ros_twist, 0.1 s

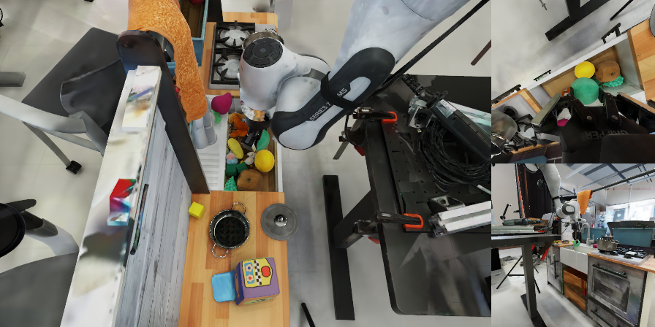R 603 -99 43, -2 -10 -99, 43 90 -10, 57. Camera 619 362 786, 2 -46 -89, -100 -6 1

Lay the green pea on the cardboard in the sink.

twist: {linear: {x: -0.021, y: -0.081, z: -0.032}, angular: {x: -0.03, y: 0.00, z: 0.01}}
gripper: {position: 0.016}
